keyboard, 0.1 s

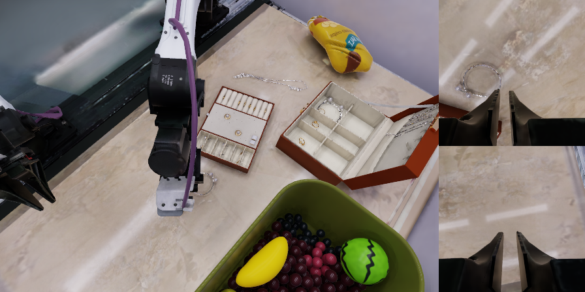R -291 478 129, 53 57 -63, -77 1 -63, 16. L -62 590 211, 1 92 -39, -100 0 -3, 12. Camera 645, 2 89 45, 100 -2 0

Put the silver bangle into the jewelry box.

-
